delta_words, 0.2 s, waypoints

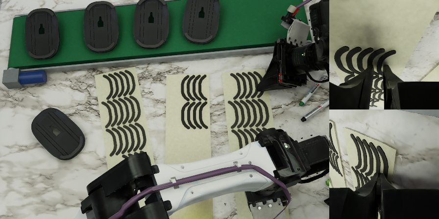R 150 837 403, -66 72 21, 75 66 10, 0. L 109 838 195, -1 100 0, -98 -1 -19, 16. Camera 852, -9 92 38, 100 9 0

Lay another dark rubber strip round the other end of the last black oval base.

R right 3 down 9 near 5 tipnear 2 cw 1 tipright 2 L left 2 down 4 tipaway 0 close 1
